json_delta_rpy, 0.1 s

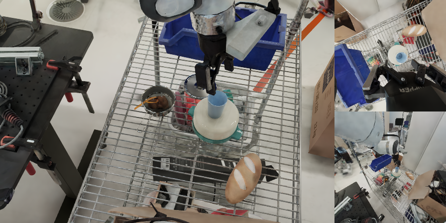R 771 121 170, 22 -6 -97, -32 -95 -1, 79. Camera 796 -420 823, -16 53 -83, 96 28 0

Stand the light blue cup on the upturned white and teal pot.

{"arm": {"position": {"x": -2.3, "y": -0.5, "z": 5.4}, "grip": 1.00}}
